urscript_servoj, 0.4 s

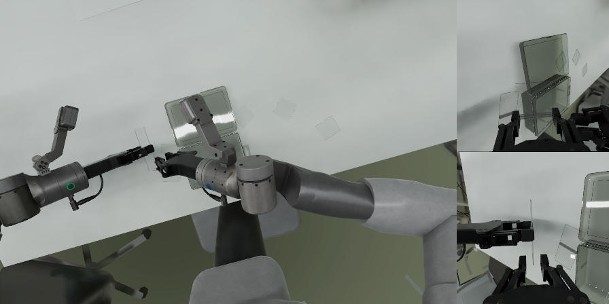R joints 18 32 -59 -114 115 21 -46, 289 85 152, 21 69 -69, 0 -71 -71, 20. L joints -75 63 116 -98 -131 36 -4, 318 137 113, 0 -70 -71, -1 -71 70, 47. Camera 381 -93 762, -19 7 -98, -29 -96 -1
servoj([0.3073, 0.5568, -1.0230, -1.9965, 2.0044, 0.3657, -0.8070]) # right
rq_move(185) # right
servoj([-1.3051, 1.0968, 2.0271, -1.7055, -2.2860, 0.6286, -0.0729]) # left
rq_move(91) # left

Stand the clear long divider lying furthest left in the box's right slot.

servoj([0.2988, 0.5112, -1.0508, -1.9488, 1.9573, 0.3461, -0.7879]) # right
rq_move(187) # right
servoj([-1.3059, 1.0988, 2.0251, -1.7085, -2.2880, 0.6302, -0.0734]) # left
rq_move(117) # left
